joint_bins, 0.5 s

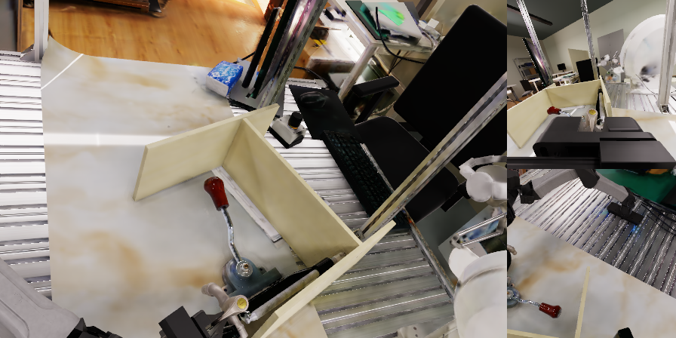R joints -42 149 120 32 -68 15, 568 -297 162, 90 43 2, 43 -88 -20, 6. Camera 325 -509 765, 45 57 -68, 89 -30 34

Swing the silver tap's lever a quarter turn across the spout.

130 112 98 139 143 122 0
